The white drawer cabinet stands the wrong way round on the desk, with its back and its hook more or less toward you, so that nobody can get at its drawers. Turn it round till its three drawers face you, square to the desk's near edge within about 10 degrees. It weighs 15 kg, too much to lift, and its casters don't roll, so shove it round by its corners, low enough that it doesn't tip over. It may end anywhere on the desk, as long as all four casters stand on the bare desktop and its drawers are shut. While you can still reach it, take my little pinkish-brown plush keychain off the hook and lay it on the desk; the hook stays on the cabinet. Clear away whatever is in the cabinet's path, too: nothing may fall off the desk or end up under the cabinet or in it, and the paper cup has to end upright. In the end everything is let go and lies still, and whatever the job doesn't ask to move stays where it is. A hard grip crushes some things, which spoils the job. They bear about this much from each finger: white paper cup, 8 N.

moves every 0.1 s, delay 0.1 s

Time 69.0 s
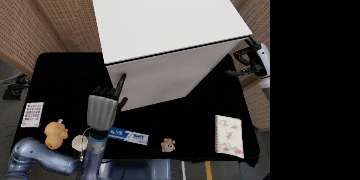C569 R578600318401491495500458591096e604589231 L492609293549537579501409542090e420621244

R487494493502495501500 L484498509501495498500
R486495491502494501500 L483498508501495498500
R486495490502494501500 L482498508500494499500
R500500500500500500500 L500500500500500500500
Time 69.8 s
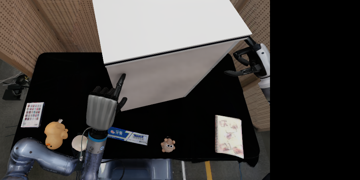C569 R578600318401490495500458591096e604589231 L492608293549537579501409542090e419621244

R498499499 L498501501
L498503502
R495498498500498500500 L495501504499498499500
R492496497501497500500 L492500505499497499500
R490494496502496500500 L489499507500496499500
R487493495502495501500 L487498508500495499500
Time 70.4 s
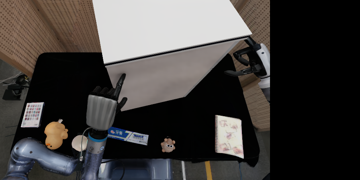C569 R578599318401490495500458591096e604588231 L492608293550537579500409542090e419621244

R486493494503495501500 L485497509500495499500
R485492493503495501500 L484497509500495499500
R485493492503494501500 L484498509501495498500
R487493492503494501500 L485498508501495498500
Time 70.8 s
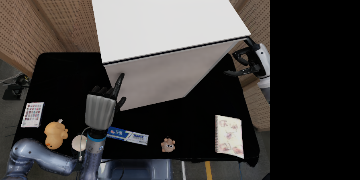C569 R577599318401490494499458591096e604588231 L490608293549537579500409542090e419621243

R488493491503495501500 L487498506500496499500
R500500500500500500500 L500500500500500500500
L500500500
hold
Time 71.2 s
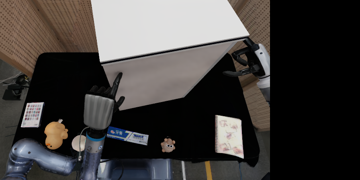C569 R576599318401490493498457590095e604589231 L489608293548537580499409542090e418621243

R498499499
R498499499
hold
L499502501
R498499499500500501500 L499504501499499500500
R495497498501499501500 L495502503499498500500
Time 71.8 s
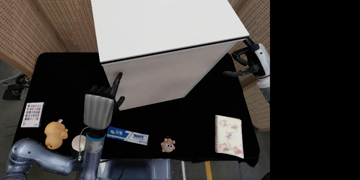C569 R576599318401490493498457591095e604589231 L489608294548537580499409542090e418621243

R493495497501497501500 L492500505499497500500
R491494496502496501500 L490500506500496499500
R488492495503496501500 L487499508500496499500
R487492494503495501500 L486499508500495499500
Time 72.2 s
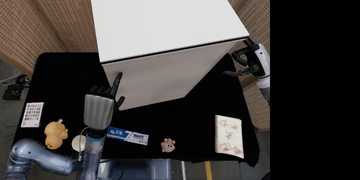C569 R576599318401489493499458591095e604589231 L489608293548537580499409542090e418622243

R486492493503495501500 L485498508500495499500
R488493493503495501500 L487499507500496499500
R488493493503495501500 L488499507500496499500
R489493493503496501500 L488499506500496499500e494503496
